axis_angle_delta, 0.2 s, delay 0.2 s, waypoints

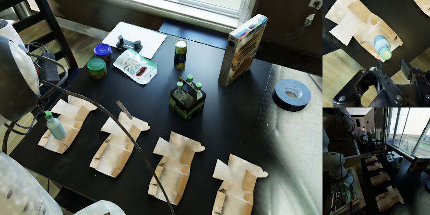R 408 360 210, -3 2 -100, -81 -59 2, 44. Camera 0 -175 955, 56 14 -81, 24 -97 0

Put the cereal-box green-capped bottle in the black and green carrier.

position: 1.0 -0.2 -0.3; rotation: -0.46 -0.67 -0.58 2.6; gripper: 4.4
